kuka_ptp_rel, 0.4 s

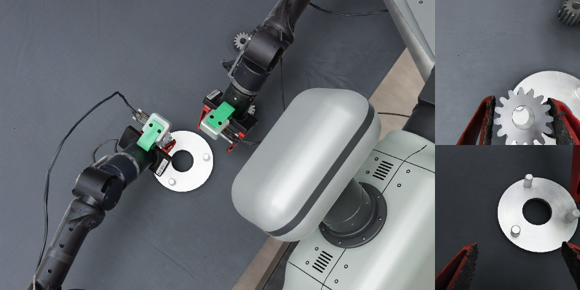R joints 15 137 -45 -31 -49 8, 294 -42 108, 1 68 -74, 100 -5 -4, 68. L joints -19 146 -68 12 44 18, 388 28 86, 0 -67 -74, -100 3 -2, 42. Camera 166 137 1205, 10 -14 -98, -81 -59 0

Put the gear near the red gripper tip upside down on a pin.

R: PTP_REL {A1 -2.14, A2 0.16, A3 -1.69, A4 -1.29, A5 0.92, A6 -3.65}
R: GRIP(67.9)
L: PTP_REL {A1 1.28, A2 0.62, A3 -1.08, A4 0.39, A5 -0.38, A6 0.77}
L: GRIP(0.0)
